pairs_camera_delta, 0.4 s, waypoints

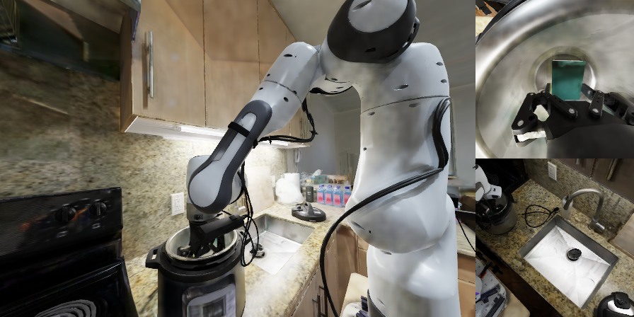R -100 339 408, 3 100 -3, -70 0 -71, 75. Camera 582, -3 -100 2

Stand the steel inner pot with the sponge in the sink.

position x=-2 y=-70 z=+1 rotation rx=-0.1 ry=+0.1 rz=+0.0 grip=-14
